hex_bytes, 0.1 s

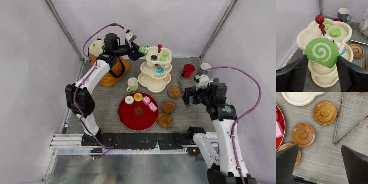R 297 633 335, -21 61 77, 97 0 26, 82. L 5 507 582, 90 11 42, 42 6 -91, 54. Camera 854, -2 87 50, 100 2 0

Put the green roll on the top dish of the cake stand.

80080080080080080009A83B79F8878188037F781C
